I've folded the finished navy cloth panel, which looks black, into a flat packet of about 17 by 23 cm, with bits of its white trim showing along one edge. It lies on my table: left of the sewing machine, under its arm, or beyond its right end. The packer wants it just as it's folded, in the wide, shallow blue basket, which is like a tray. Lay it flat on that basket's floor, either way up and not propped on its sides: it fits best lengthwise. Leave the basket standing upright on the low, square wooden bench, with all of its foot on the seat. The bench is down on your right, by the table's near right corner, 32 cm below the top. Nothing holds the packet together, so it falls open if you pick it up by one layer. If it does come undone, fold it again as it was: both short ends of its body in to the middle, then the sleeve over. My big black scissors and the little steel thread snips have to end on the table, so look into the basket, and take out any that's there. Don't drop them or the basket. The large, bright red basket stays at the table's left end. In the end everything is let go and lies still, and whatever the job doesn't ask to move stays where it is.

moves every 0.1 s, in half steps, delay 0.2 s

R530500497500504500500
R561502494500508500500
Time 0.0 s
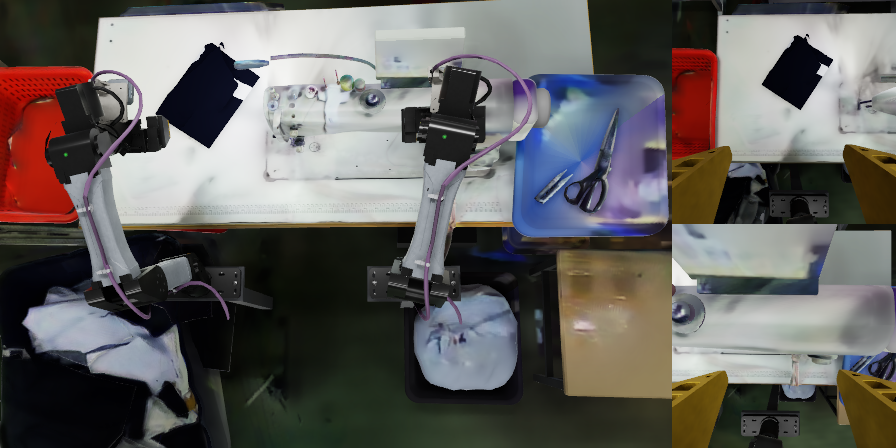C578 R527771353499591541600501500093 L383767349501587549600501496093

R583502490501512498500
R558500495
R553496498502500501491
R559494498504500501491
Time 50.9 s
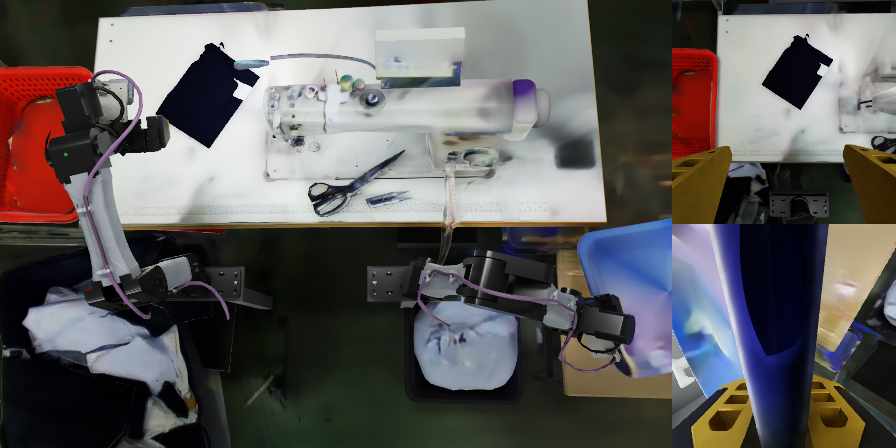C578 R628849265562577517423564492019 L383767349501587549600501496093

R528564456480544483490
R525576460480542483490
R517586466479540487490
R511588470480536490490
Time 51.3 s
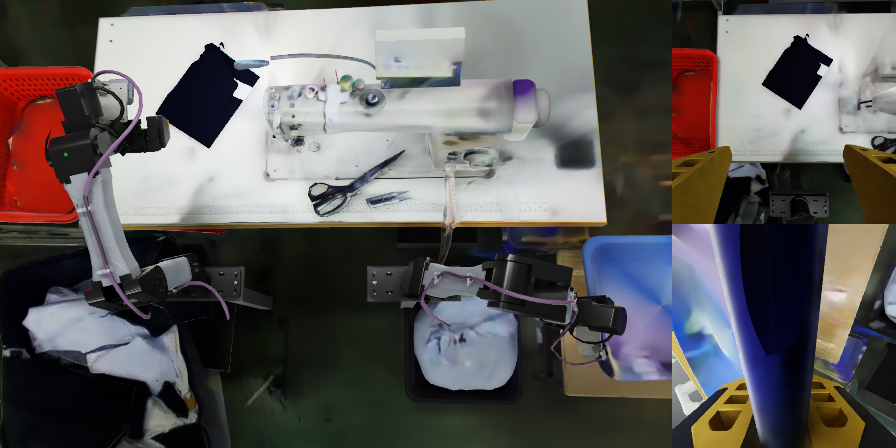C578 R629861263563577508422563503019 L383767349501587549600501496093

R512582468479534487490
R519554466478530485490
R527550462478528483490
R535548463477526480490
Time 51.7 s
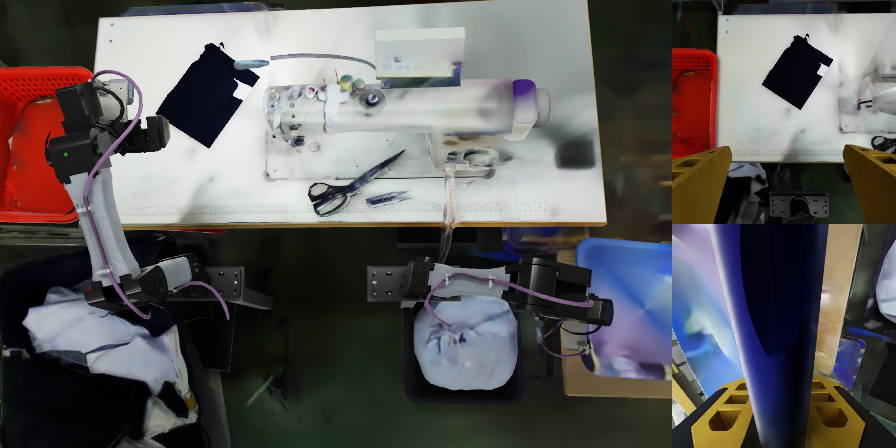C578 R625879265559581504419558509019 L383767349501587549600501496093

R538560466477524480490
R525550468478522483490
R515556471479520487490
R513562471477520487490
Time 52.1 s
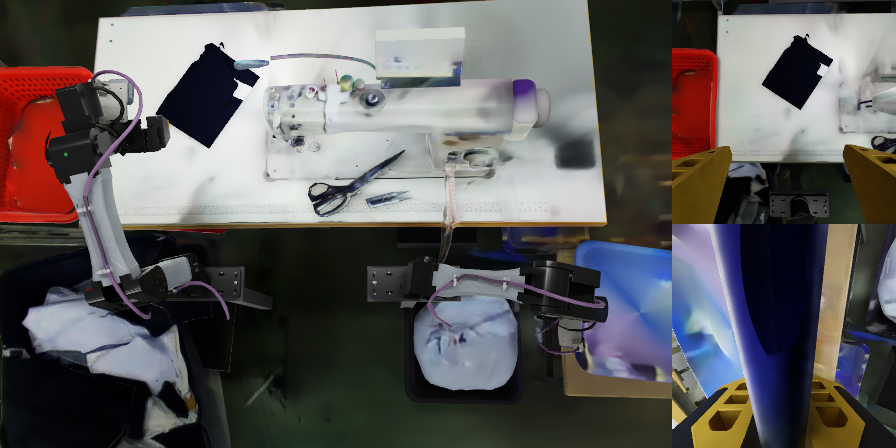C578 R628889265560580501420559512019 L383767349501587549600501496093

R520570471477518487490
R514550469477518487490
R508544469479518487490
R511536466478518485490
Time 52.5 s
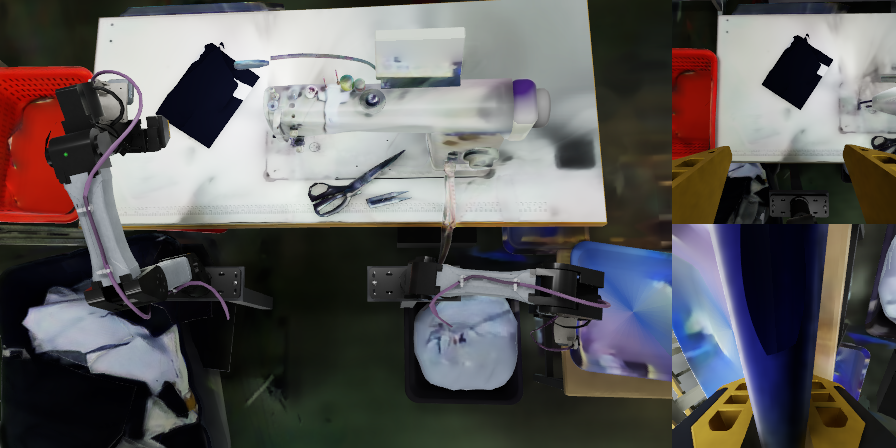C578 R628901267559581501420558512019 L383767349501587549600501496093

R515538465478518485490
R509524465477518487490
R504522466479518487490
R504518466477518487490
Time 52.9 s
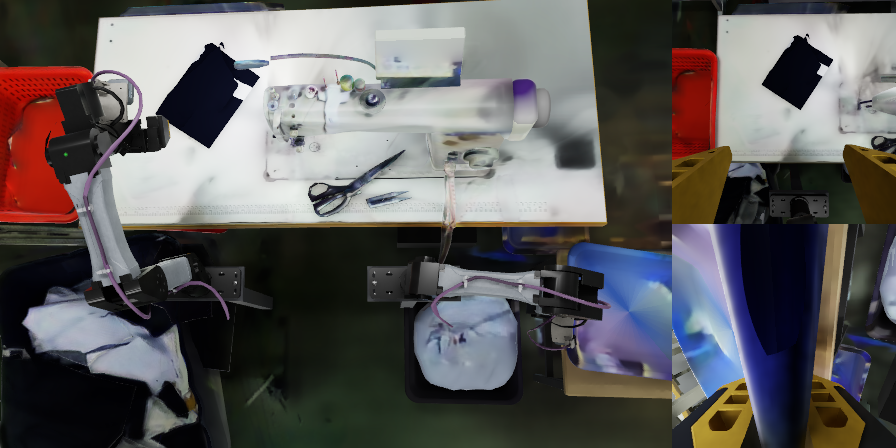C578 R629907267559580501420559512019 L383767349501587549600501496093

R503522465478516489490
R496524465478516491490
R491526468480516492490
R489524467479516493490
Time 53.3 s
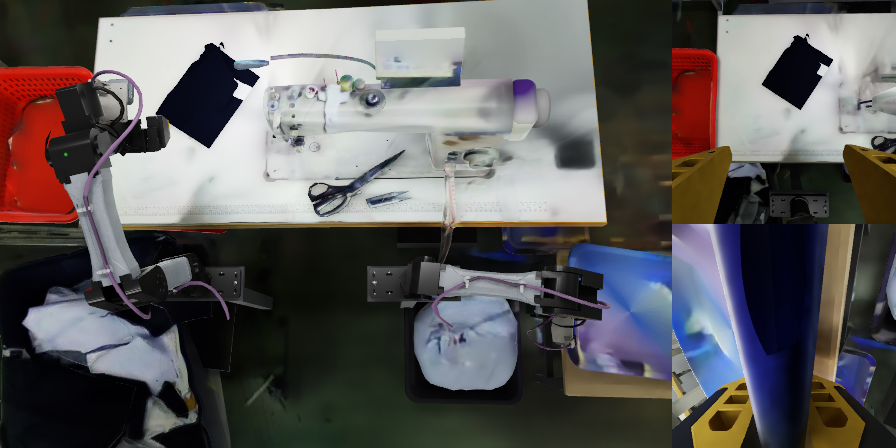C578 R631909266562579500422561512019 L383767349501587549600501496093

R485526468480518496490
R482528469480516496490
R480530469480516498490
R478526470480516498490
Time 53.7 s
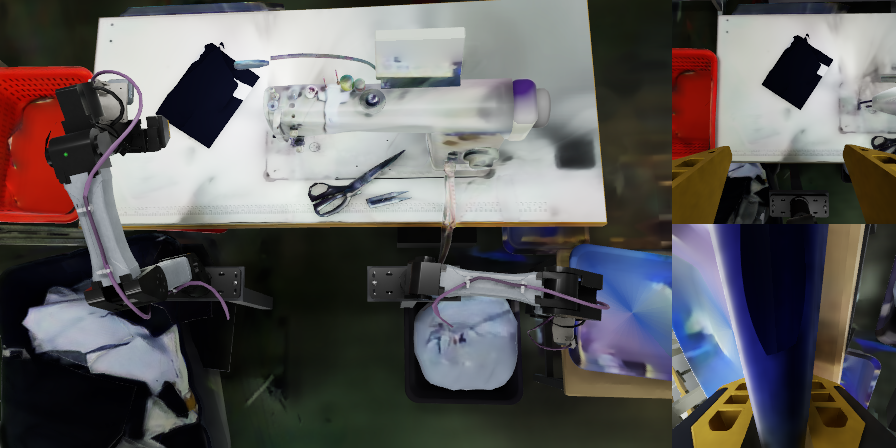C578 R632910266563577500423563512019 L383767349501587549600501496093

R476524469481516500490
R474522471481516500490
R474522469481518500490
R474522471481516500490
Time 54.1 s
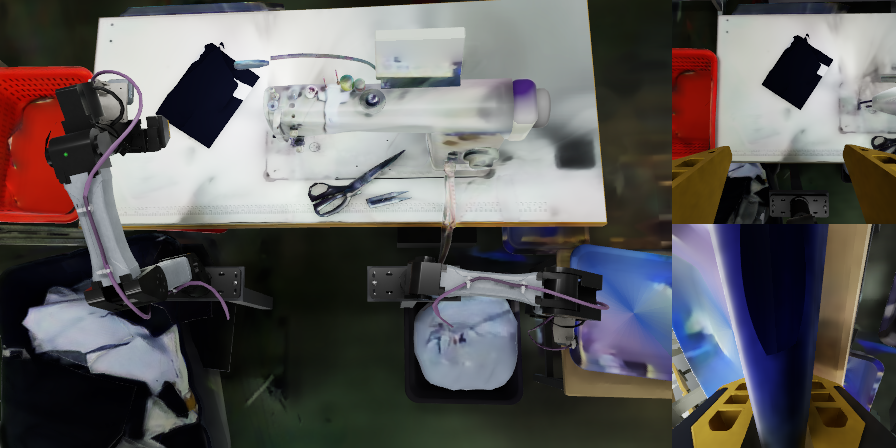C578 R633911266564577500424564512019 L383767349501587549600501496093

R474522471481516500490
R476518469481516500490
R480512471484516503490
R482508471486516504490
R485506474489514503490
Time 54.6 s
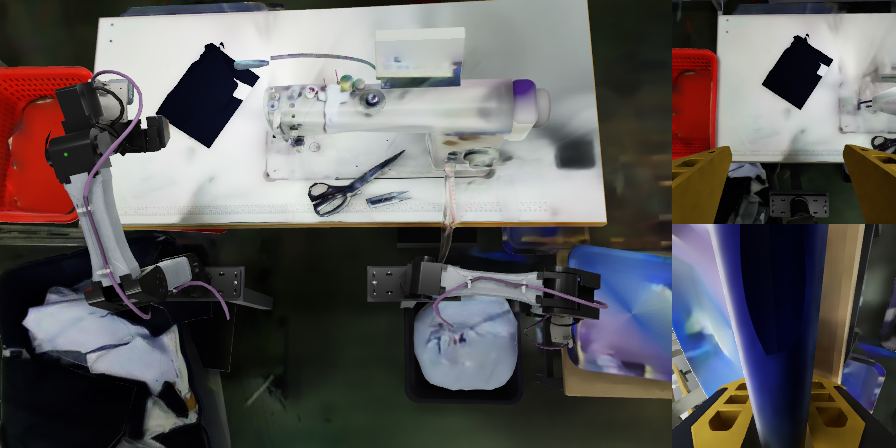C578 R632912265565576496425565511019 L383767349501587549600501496093

R488504479491510503490
R492502487495506503490
R495500494
hold
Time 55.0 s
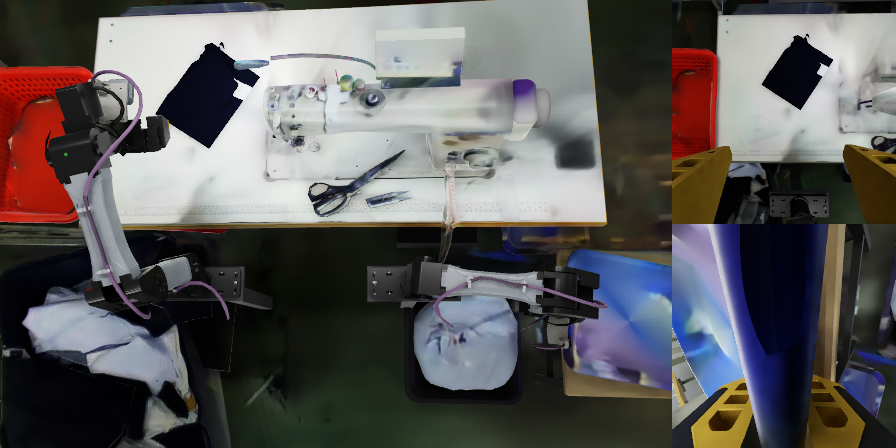C578 R630913262564576489425565512019 L383767349501587549600501496093

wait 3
R507500498
R513502498
R520502498
R524502497
R526504498
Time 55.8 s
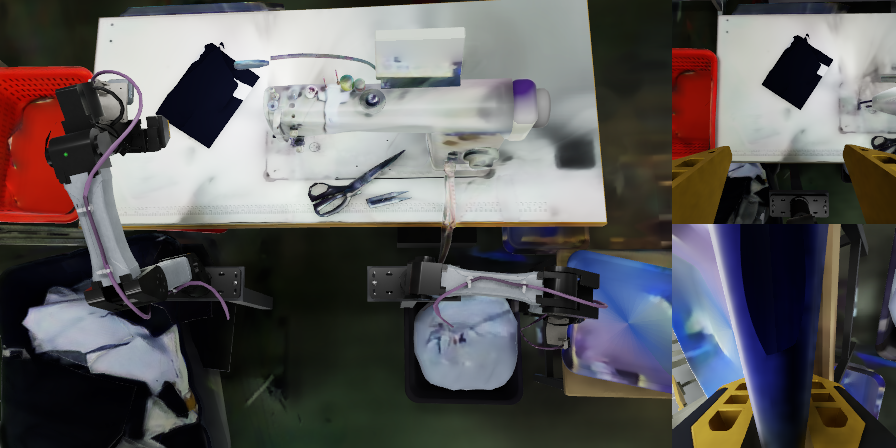C578 R630913262564576489425565512019 L383767349501587549600501496093

R526504498
R521504498
R513504500500498500538
R508504500500498500538
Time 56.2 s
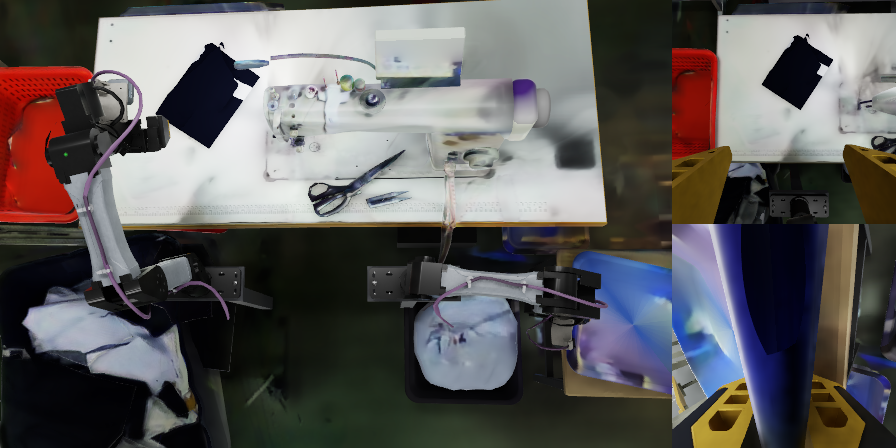C578 R633913261564576488425565513019 L383767349501587549600501496093

R506506502499498502524
R501508503
R499510504
R494512505501496504500
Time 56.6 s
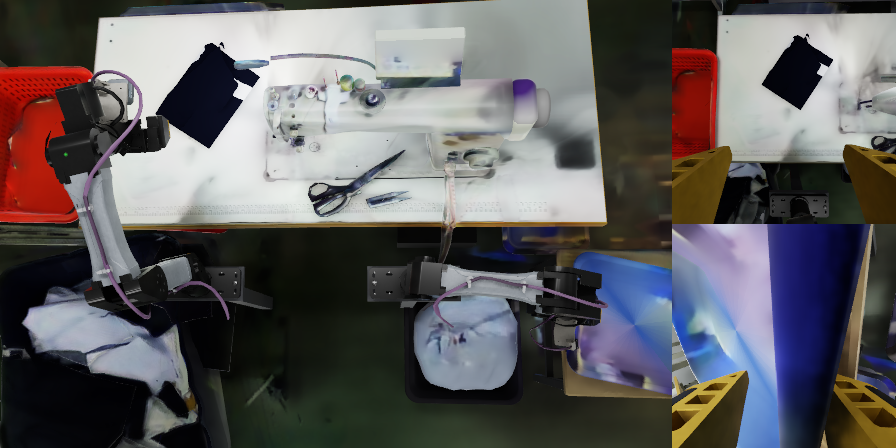C578 R635912261565575487426566512056 L383767349501587549600501496093

R490514505503496505500
R488514505503496505500
R487512507503496505500
R492510506503496505500
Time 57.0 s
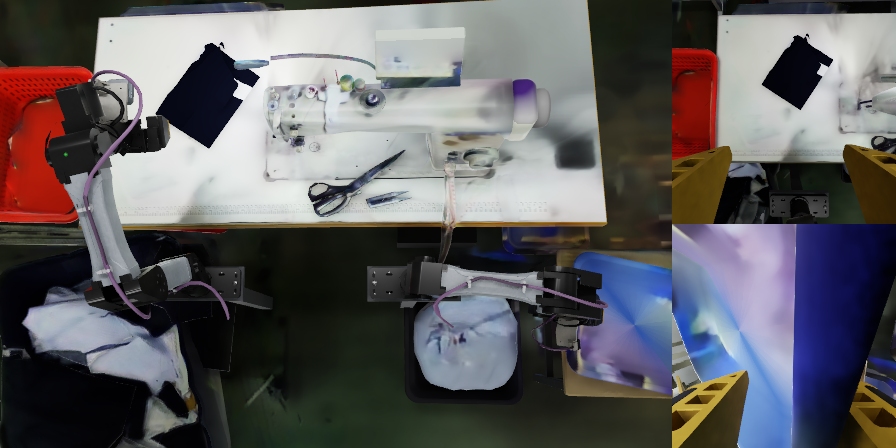C578 R636912261565575487426566512056 L383767349501587549600501496093

R494506505
R497504503
hold
hold
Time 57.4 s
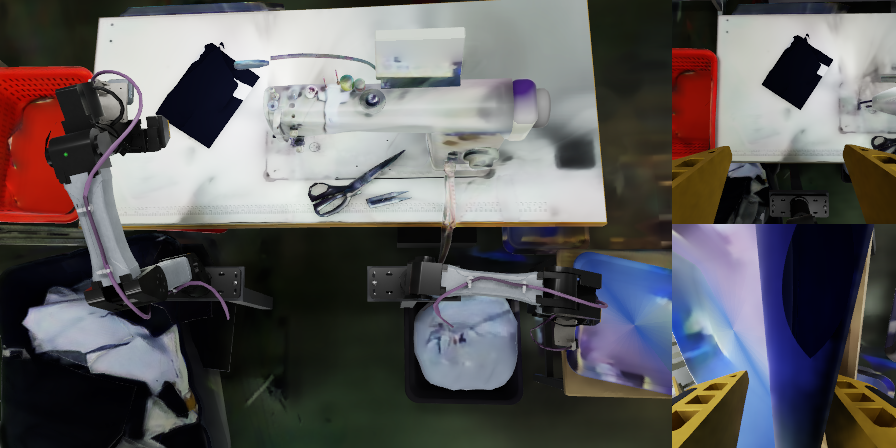C578 R635913261564576488425565512056 L383767349501587549600501496093

hold
hold
R491486503 L502524520498510499487
R479474506 L505546537498520499487
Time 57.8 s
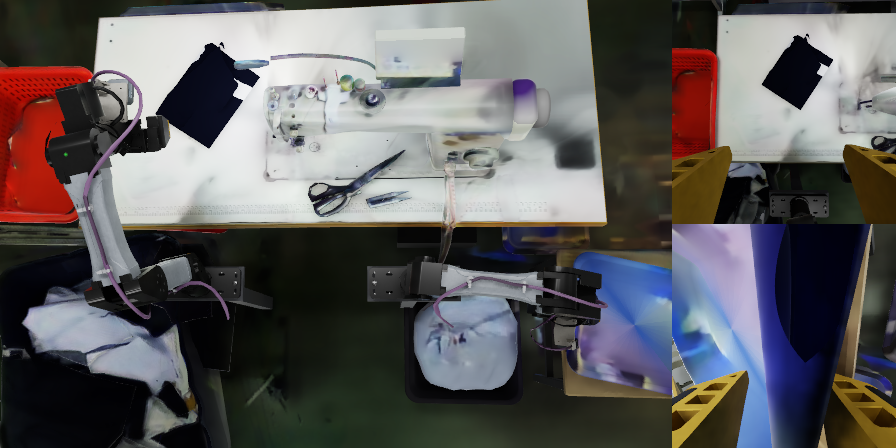C578 R634914261564576489425565512056 L383767349501587549600501496093

R468462507 L507568557496528501493
R491454503498502493500 L509552551500524500500
R511432499497502489500 L509550557503528499487
R515422500497502484500 L509550559506532500487
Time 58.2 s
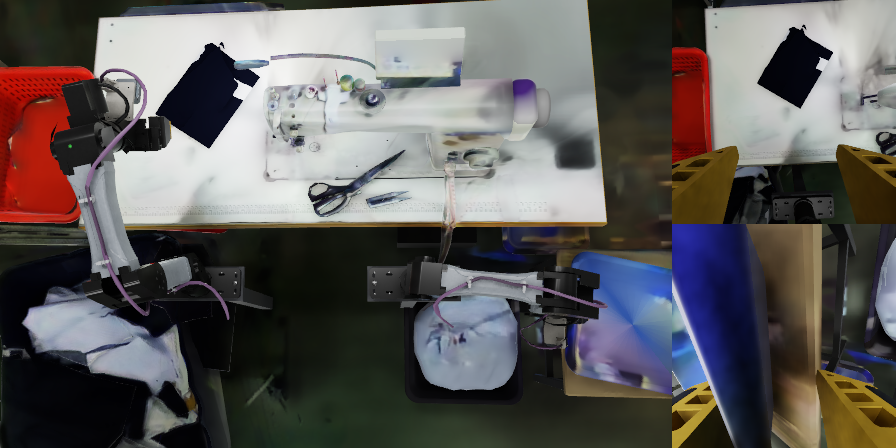C578 R626915263558581490420559512056 L383775353505590544599500488081

R508414502497502484500 L512564569504536499492
R516426501497502484500 L510552555503528499500
R520418502497502484500 L512550556504530499487
R518406503497502484500 L511552558507532498487
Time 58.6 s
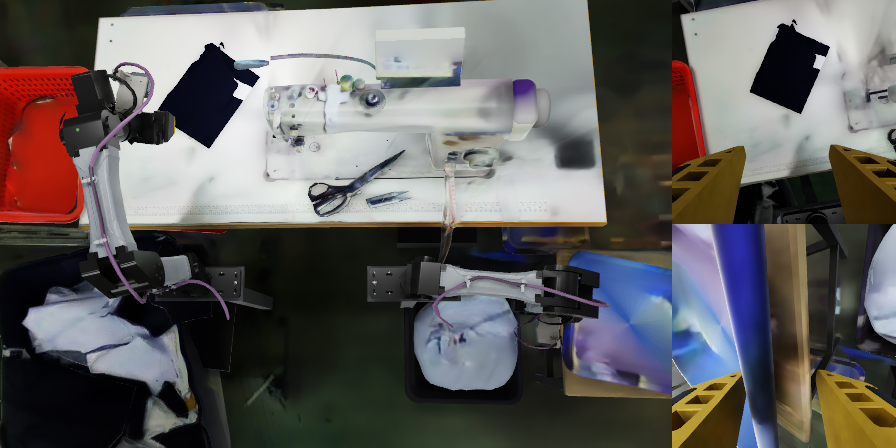C578 R622910263558581490420559512056 L383784360511590541597500476068

R515390505497502482500 L514568563505536497493
R527406502497502482500 L512556550503528497500
R528400505495502482500 L512556550503530497486
R518394508492500485500 L513556552507532498486
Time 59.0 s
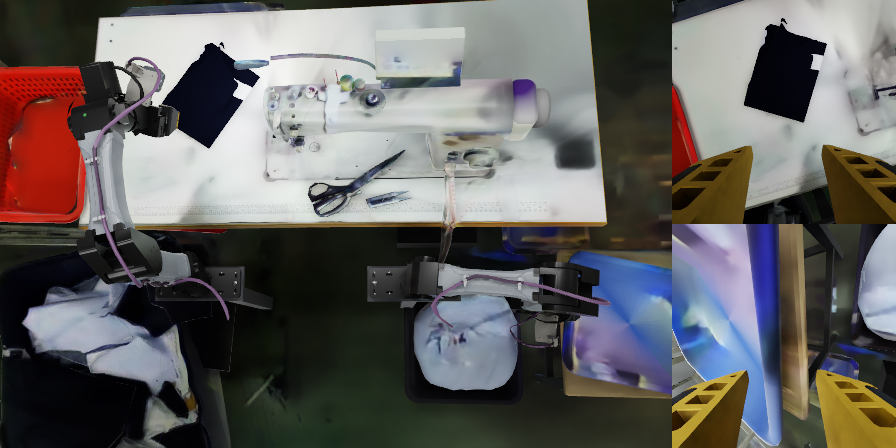C578 R619902264558581491420559512056 L383793367516591539593499464056

R509378511492498487500 L516570557505536497493
R513400506492500487500 L513560544503530497500
R509410511487496489500 L513560544503530497500
R495416524478490495500 L515562547506532495500
